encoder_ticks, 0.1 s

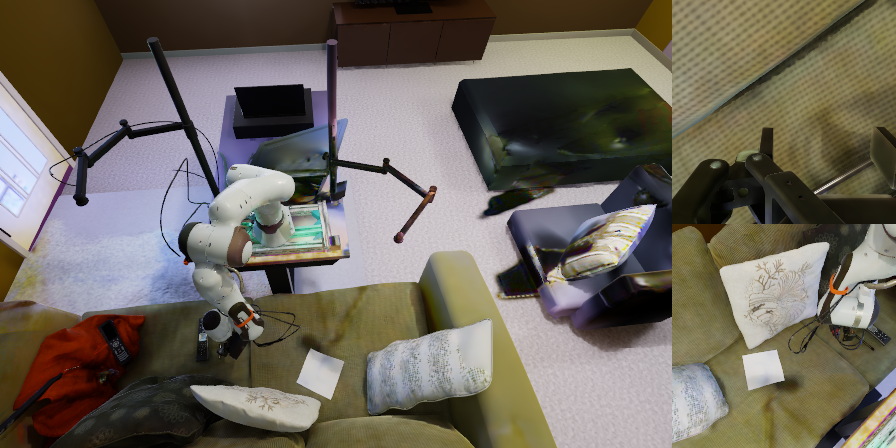R joints -21 63 0 -121 32 180 72, 385 -200 81, -6 2 -100, 83 -56 -6, 66. Camera 905 190 1648, -58 5 -81, 9 100 0
1812,2763,2045,673,2408,4101,2863,66

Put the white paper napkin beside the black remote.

1860,2743,2048,633,2352,4125,2798,65
